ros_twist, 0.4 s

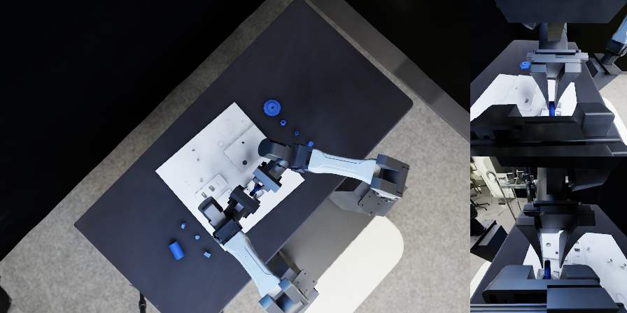R 348 39 98, -1 86 -51, 100 0 -1, 12. L 356 74 102, 1 -87 -50, -100 -3 2, 36. Camera 402 99 1428, 5 -6 -100, -75 -66 0

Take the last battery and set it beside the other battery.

right_twist: {linear: {x: 0.000, y: 0.000, z: 0.000}, angular: {x: 0.00, y: 0.00, z: 0.00}}
right_gripper: {position: 0.000}
left_twist: {linear: {x: 0.000, y: 0.001, z: 0.000}, angular: {x: -0.01, y: 0.00, z: -0.01}}
left_gripper: {position: 0.036}
